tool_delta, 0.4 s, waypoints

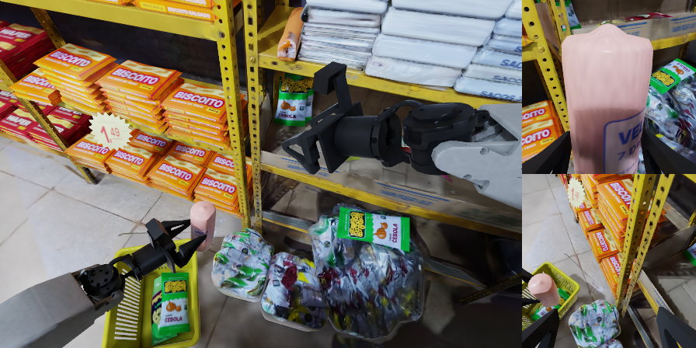R 73 320 325, -61 53 58, 70 2 72, 75. L -159 591 269, 74 19 65, 66 2 -75, 54. Base. Camera 1182, 0 80 60, 100 0 0

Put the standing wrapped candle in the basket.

R499560457496541499502 L399473462515473475489 B500500500
